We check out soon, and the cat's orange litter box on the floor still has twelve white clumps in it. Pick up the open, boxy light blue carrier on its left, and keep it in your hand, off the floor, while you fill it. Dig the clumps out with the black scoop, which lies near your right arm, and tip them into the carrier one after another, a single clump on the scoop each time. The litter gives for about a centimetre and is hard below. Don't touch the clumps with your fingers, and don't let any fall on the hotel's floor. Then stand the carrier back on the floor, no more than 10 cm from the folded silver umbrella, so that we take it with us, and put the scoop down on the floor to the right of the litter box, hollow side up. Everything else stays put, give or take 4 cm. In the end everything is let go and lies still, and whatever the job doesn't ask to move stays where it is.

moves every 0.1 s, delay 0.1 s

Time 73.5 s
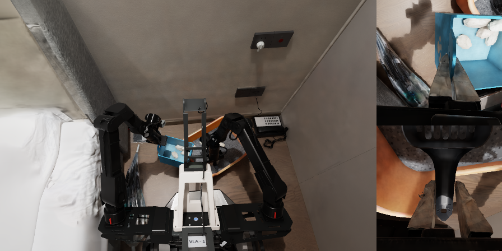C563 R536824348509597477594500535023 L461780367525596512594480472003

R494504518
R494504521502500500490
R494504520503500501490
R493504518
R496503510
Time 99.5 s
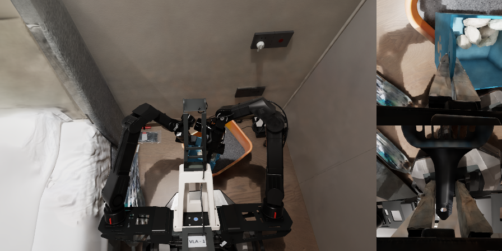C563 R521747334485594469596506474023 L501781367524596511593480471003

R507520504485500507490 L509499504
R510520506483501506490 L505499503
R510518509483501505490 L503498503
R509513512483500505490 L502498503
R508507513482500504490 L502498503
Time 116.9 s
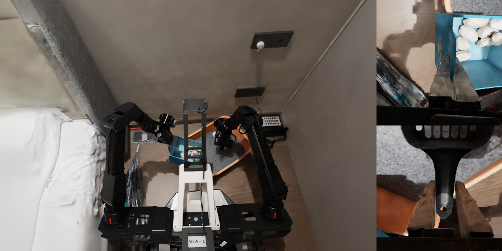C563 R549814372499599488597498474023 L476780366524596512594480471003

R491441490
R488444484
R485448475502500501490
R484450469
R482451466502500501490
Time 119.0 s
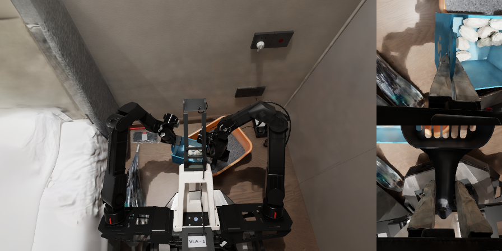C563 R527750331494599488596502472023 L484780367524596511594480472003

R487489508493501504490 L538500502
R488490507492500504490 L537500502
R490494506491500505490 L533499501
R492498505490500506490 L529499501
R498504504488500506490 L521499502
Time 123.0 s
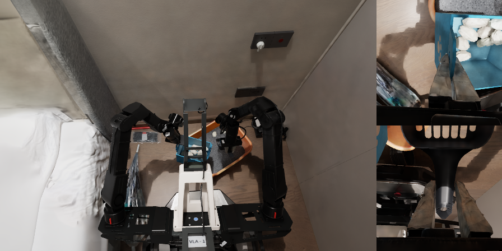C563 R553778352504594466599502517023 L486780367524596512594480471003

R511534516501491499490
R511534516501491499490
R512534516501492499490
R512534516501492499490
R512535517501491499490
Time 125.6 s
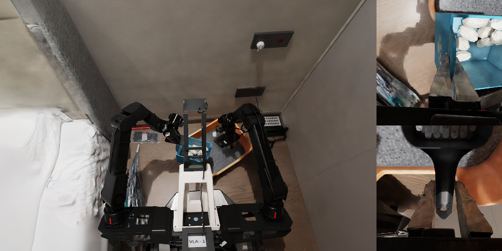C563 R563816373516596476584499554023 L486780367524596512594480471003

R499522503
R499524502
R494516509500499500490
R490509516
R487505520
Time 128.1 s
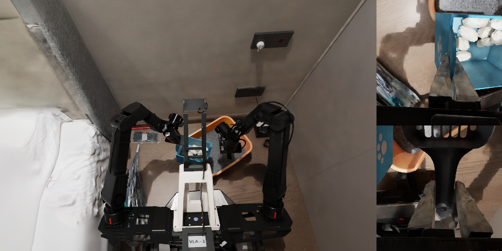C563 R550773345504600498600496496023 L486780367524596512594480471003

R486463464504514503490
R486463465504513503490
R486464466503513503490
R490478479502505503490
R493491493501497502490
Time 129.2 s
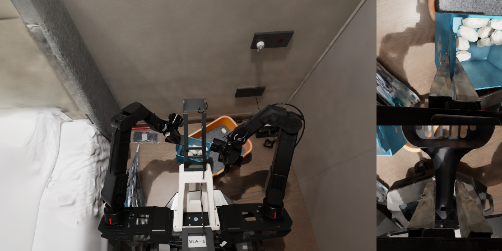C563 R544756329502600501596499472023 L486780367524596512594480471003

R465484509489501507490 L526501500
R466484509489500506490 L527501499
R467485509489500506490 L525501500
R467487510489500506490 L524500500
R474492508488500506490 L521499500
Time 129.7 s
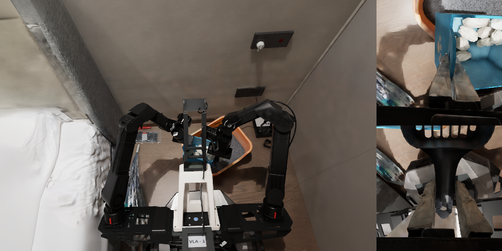C563 R527747332490598481596505472023 L498781367524596511594480471003

R480497506487500506490 L518499501
R491505504485500506490 L513500501
R498510502484500507490 L510500501
R505515502483500507490 L506500500
R507516503483500507490 L504500500
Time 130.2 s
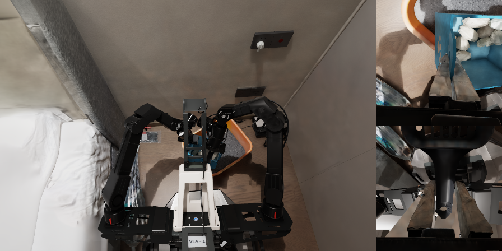C563 R522748332478586454596511474023 L503781368524596511594480471003

R509513508482501505490 L503500500
R509508511481500504490 L502499500
R507506516482500504490 L502499500
R506506517481500504490 L502499500
R505504513486500502490
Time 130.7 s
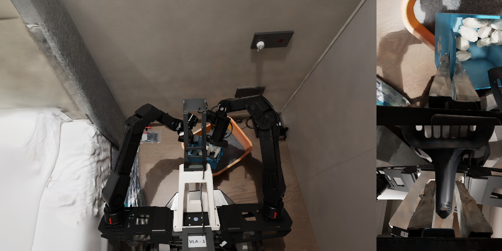C563 R525750337471564429595514473023 L503781368524596512594480471003

R503503509491501500490
R499491503501501497490
R496481501510502494490
R493471500516501495490
R492468500518501495490 L500500500
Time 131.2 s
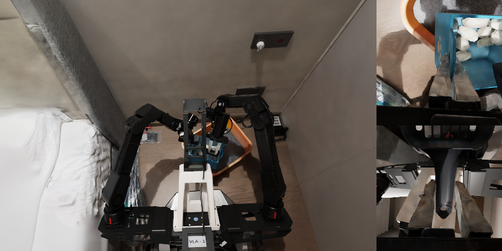C563 R525746339476570433596506472023 L503781368524596512594480471003

R496473499517501496490 L496500500
R501478497515500496490 L492500500
R512488495512500496490 L485500500
R519495494510500497490 L480500500
R528502494507501496490 L473500500
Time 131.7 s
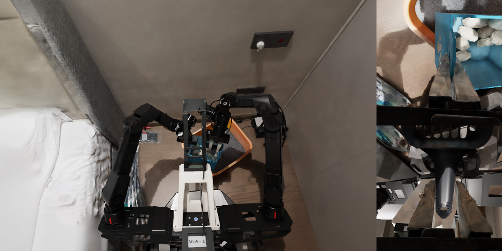C563 R528740338484587453596503473023 L499780367524596512594480471003

R532506494506501496490 L469500500
R532512497505500496490 L469500500
R530515500504498497490 L471501500
R524521505504497498490 L481501500
R520525509503496498490 L488501500
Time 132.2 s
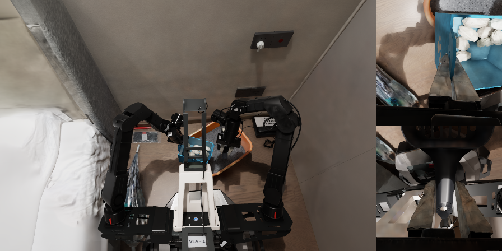C563 R542746338490591460597501478023 L487780367524596512594480471003

R517528511502495498490 L495500499
R516530512501494499490 L497500499
R515532512500494499490 L498500499
R515532513500494498490
R515532513500493498490 L498501500
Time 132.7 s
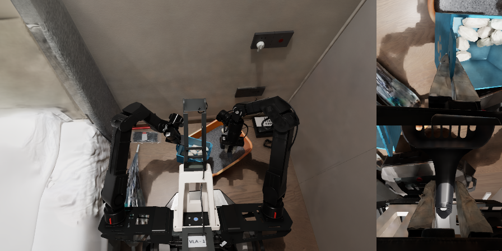C563 R549759345495593463600502492023 L486780367524596512594480471003

R515533512500493498490 L498501500
R515533513500494499490
R515533513500494499490
R515532513500494499490
R514532514501493499490
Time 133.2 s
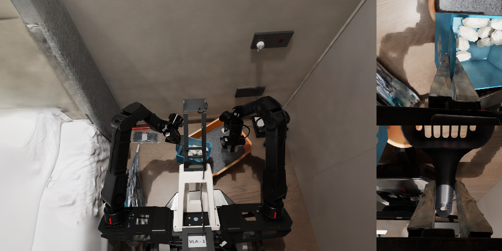C563 R556774351501593464600502507023 L486781367524596512594480471003

R514533515501493499490
R515533515501493499490
R516533516501493499490
R516533515501493499490
R515533516501494499490
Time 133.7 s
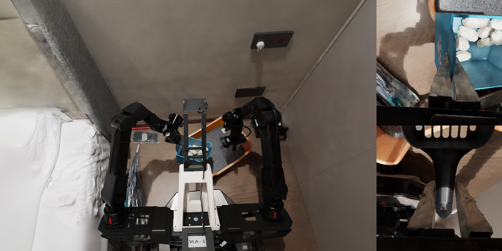C563 R562789359506594467597502523023 L486781367524596512594480471003

R515533515500493499490
R516534517501493499490
R515534516501493499490
R514531515501494499490
R512527512500495499490
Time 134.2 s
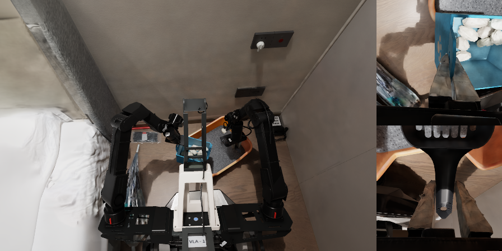C563 R568803368511595470593501536023 L486781367524596512594480471003

R511522510500496499490
R507513505
R505511504500498499490
R505511505
R506510506501498500490
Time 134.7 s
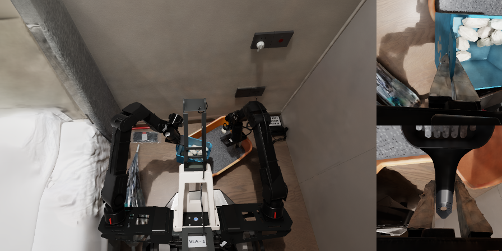C563 R570810372513595472591500541023 L486781367524596512594480471003

R506509504
R505508503500499500490
R504508505
R504507504500499500490
R504507504500498500490
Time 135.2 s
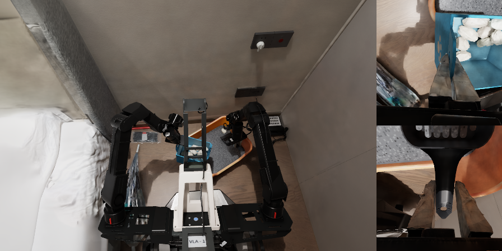C563 R572814374514595473590500544023 L486781367524596512594480471003

R503505501
R502503500
hold
hold
hold
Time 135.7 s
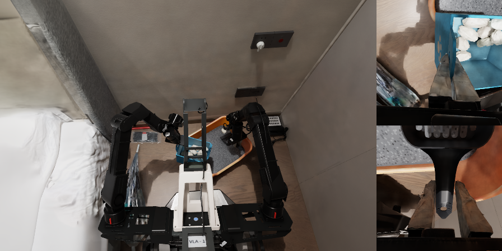C563 R573815375514595473589500545023 L486781367524596512594480471003

hold
R501509501
R500517503
R499522503
R498524502
R494516510
R491509518
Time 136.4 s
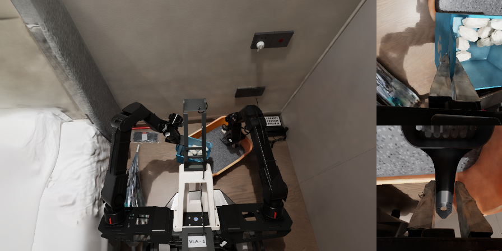C563 R572823377515595472589500546023 L486781367524596512594480471003

R489506522502500501490
R487507523504500501490
R487508520504500502490
R487510520505500503490
R492500505508502504490
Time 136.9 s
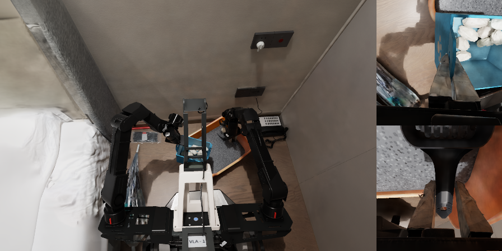C563 R568825389513597478589499546023 L486781367524596512594480471003

R496490491512503506490
R494470476510506504490
R489455469507509503490
R483446464505512502490
R479444466505512502490
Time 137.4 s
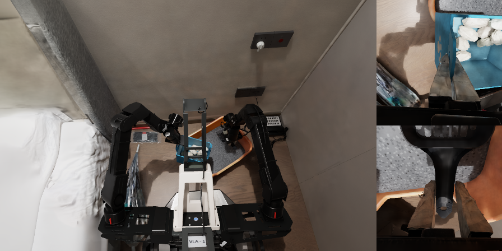C563 R564815376506599487594498533023 L486781367524596512594480471003

R479447468504512501490
R479448467503512501490
R478449467503511502490
R478450467504511502490
R478450468504512502490
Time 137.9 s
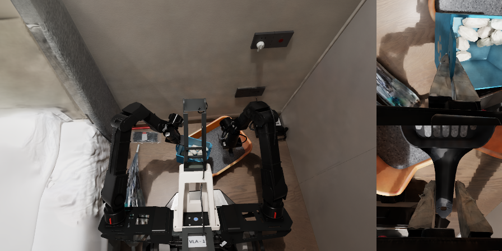C563 R556793358505599490599496510023 L486781367524596512594480471003

R478451468503512502490
R478451469503511503490
R478451468502510503490
R478451468502510503490
R478451468503510503490
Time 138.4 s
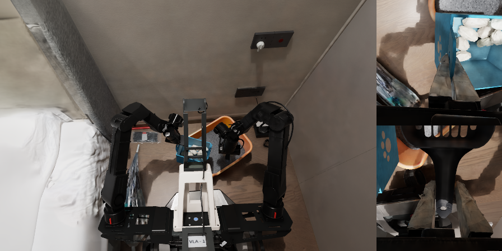C563 R547770342503600493599496484023 L486781367524596512594480471003

R478452469502510503490
R478452469502509503490
R483470482502503503490
R490488493500497504490
R497498499
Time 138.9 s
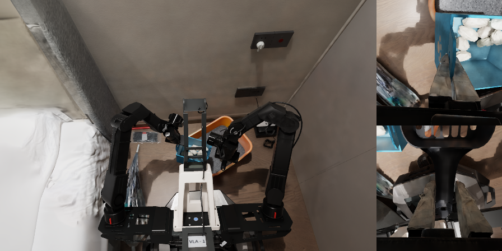C563 R540754331500600495596499471023 L486781367524596512594480471003

hold
hold
R486493502496500503490 L512500500
R473487505491500505490 L523500500
R465485509490500506490 L532499500
R465486508490500506490 L532499499
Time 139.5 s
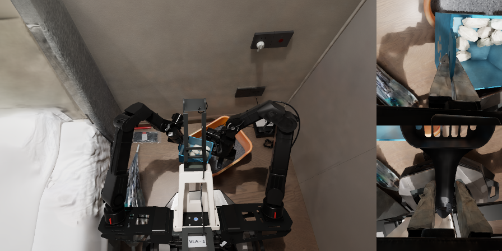C563 R532750332493599485596502471023 L492780367524596512594480472003

R471490506489500506490 L527500500
R475493505488499507490 L524500500
R485501503487499507490 L518500500
R492507502486499507490 L515499500
R501513502484500507490 L509499500
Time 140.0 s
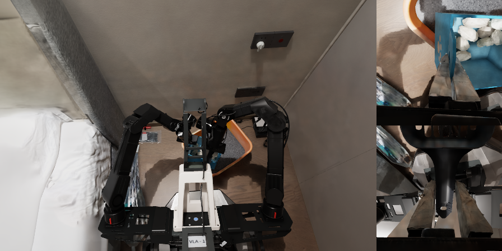C563 R521747333481591462596509473023 L502781368524596511594480471003

R505517502483500507490 L505499501
R508515506483500506490 L502500500
R508512508483500505490 L502500500
R508507513482500504490
R507505515481499504490
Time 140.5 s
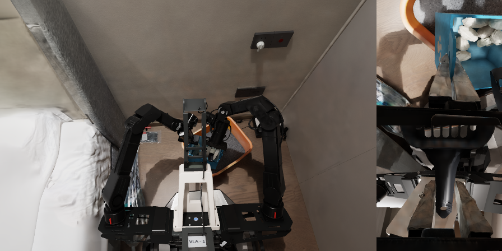C563 R524750335472571435595513473023 L503781368524596512594480471003

R505505515484500503490
R504505513486500502490
R502496507496500498490
R498490502505501495490
R494477498513501495490
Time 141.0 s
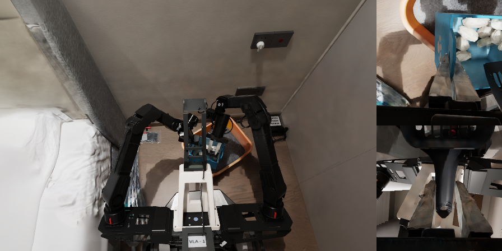C563 R525750339473561426596508472023 L504781368524596512594480471003

R493471499518501494490
R495470498518500495490 L497500500
R496474497518500495490 L495500500
R504485494516500495490 L487499499
R510493491514499495490 L481499499
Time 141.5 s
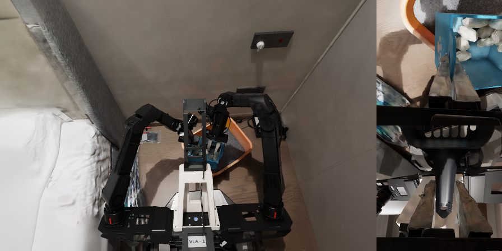C563 R525740339482584449596504472023 L502781367524596512594480471003

R520504491512499494490 L473499498
R524510491511498496490 L469500497
R528514495509498496490 L464500496
R529515499507497498490 L461500496500499501498
R529516505506496499490 L459500496
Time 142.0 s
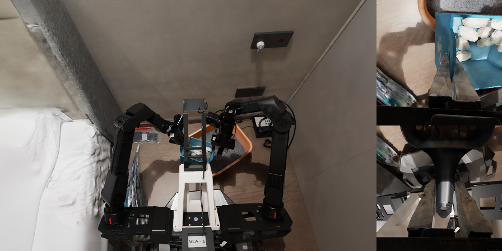C563 R536746336490593464597501477023 L488780365524596512594480471003

R530516509505495499490 L459500495500498500498
R529516512504495499490 L460500494
R529516513504495499490 L460500494
R529517513504495499490 L459500494500498501498
R529516512504496500490 L459500494
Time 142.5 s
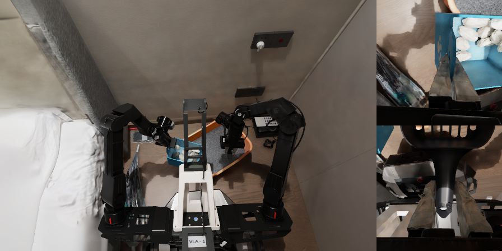C563 R550754342495595470600503491023 L470780363525596513594480473003

R530517512503496499490 L459500494
R530517513504496499490 L459501494
R530517514504495499490 L460503493
R530517513504495499490 L461504493499497501498
R530517514504496499490 L464508493499497501498
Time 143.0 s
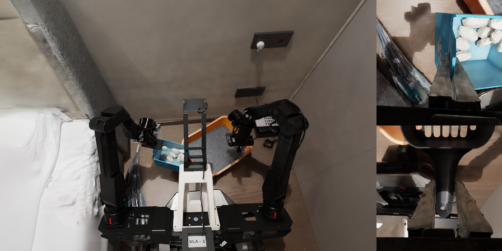C563 R563762348497597476600504504023 L453780360525596514594479474003

R531517513503495499490 L467511493
R531518514503495499490 L471516493
R531518514503495499490 L474520491498498501498
R531519513503495499490 L478526490497498501498
R531519513503495499490 L481529491497498501498
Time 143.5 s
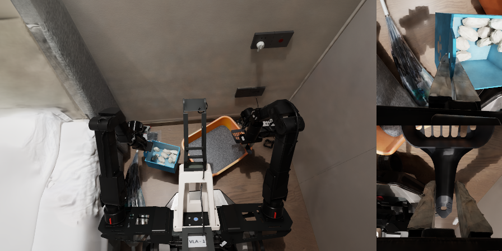C563 R576770356498599483598505518023 L441786361524596517595480475003

R531519513503495499490 L485534490497499501498
R531519514503495499490 L488537489497499501498
R531519515503495499490 L490539489497499501498
R531519515503494499490 L490540489497499500498
R531519516503494499490 L490540489496499500498
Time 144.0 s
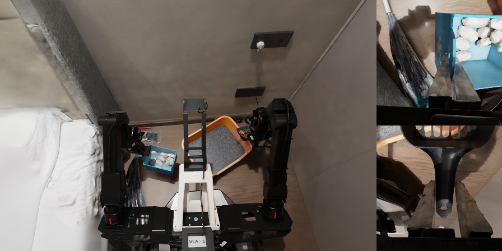C563 R590778364500599489595503531023 L437803359524596516595480476003

R531519516503495499490 L490539490497499500498
R531520517504494500490 L491538494
R531520516503494500490 L491538494498498500498
R531520516503495499490 L491538492497498501498
R530520517503494500490 L491536491497499501498
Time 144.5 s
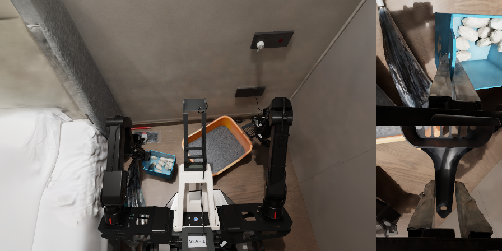C563 R604786373501600495590501543023 L434821358523596516596480478003

R529520516503494500490 L493530491
R528521515503495500490 L494525492
R524524512503496500490 L495514494
R521527510503496501490 L496506494
R516530505503497502490 L495503494
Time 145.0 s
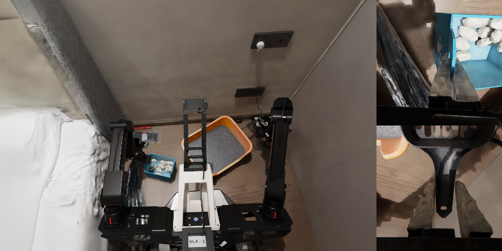C563 R615796381500600502585499553023 L433830358524596515595480478003

R513532503503498501490 L495503494
R508536499502499501490 L495502494
R505538497503500502490 L495502494
R502539495503500503490 L495502494
R501540494502500503490 L496502494
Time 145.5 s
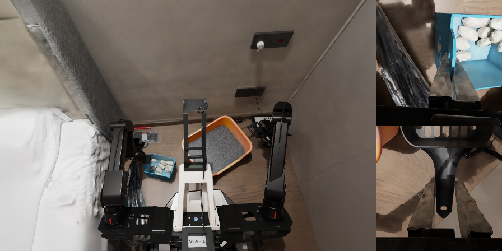C563 R620812383498600509583497555023 L433830358524596515595480478003

R501541493502501503490 L497502496
R500541494502501503490 L498501497
R500541494503500503490 L498501498
R499542494503500503490 L498501498
R499541493503500503490
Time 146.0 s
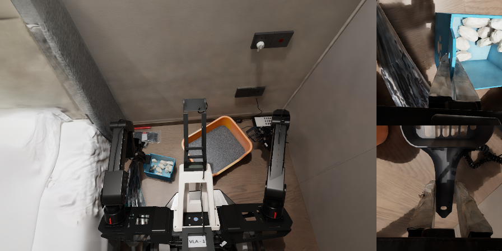C563 R621830382494599514584497554023 L433830358524596515595479478003

R500541492504500504490
R501541491505500505490
R502539489505501504490
R501526490502501502490
R501521492502500502490
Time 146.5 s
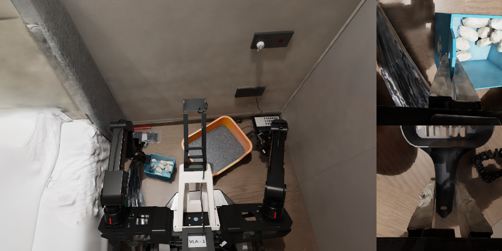C563 R621847378488597521584498554023 L433830358524596515595479478003

R502519497504500503490
R503519497504500503490
R503517494503501502490
R502515493
R501511496502500501490
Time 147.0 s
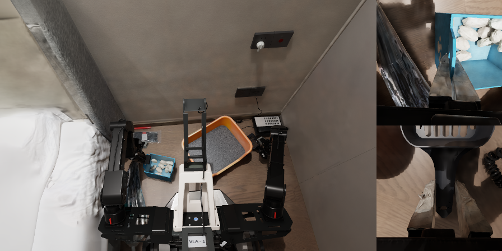C563 R622854378485595527584498554023 L433830358524596515595479478003

R501509498
R501509498502500501490
R502508499502501502490
R502508498
R502506497
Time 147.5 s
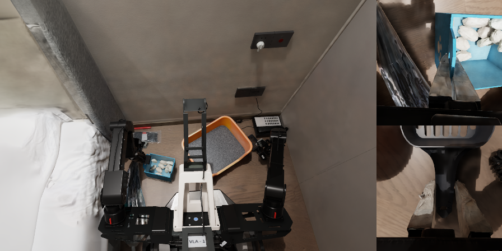C563 R622858378483594530584498554023 L433830358524596515595479478003

R501503498
hold
hold
hold
R501500501501500500524 L500500500500500500528
R500500501501500500524 L500500500500500500528
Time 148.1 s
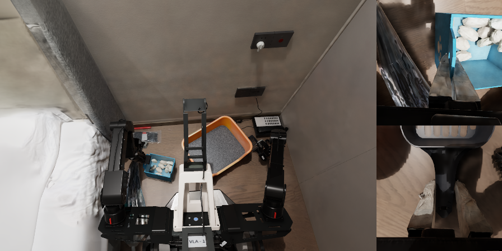C563 R622858377483594530584498554027 L432831357523596515596481478011

R500500500501500500519 L502499501500499498519
L504498502
L503498501
L502499501
hold
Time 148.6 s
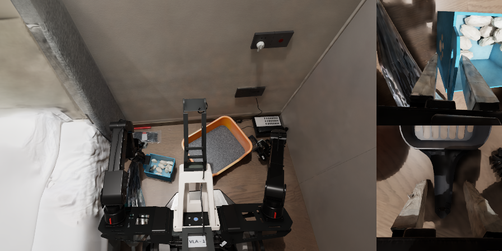C563 R622858378483594531584497554046 L432831357524596515596480479029

R498486503499500500500 L499488502501500503500
R496472507498500500500 L496477503502500507500
R495461513498500499500 L496470505502500508500
R496457519 L498470505502501508500
R496458518499500499500 L504460504499501511500
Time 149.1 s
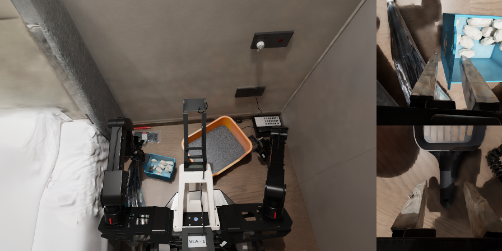C563 R620848379483595528585500553046 L430821359513598518597491479029

R496459514498501498500 L511449502496501514500
R498473511 L513463505499501508500
R499487508 L508485505
R500497502 L499500498
L499501498
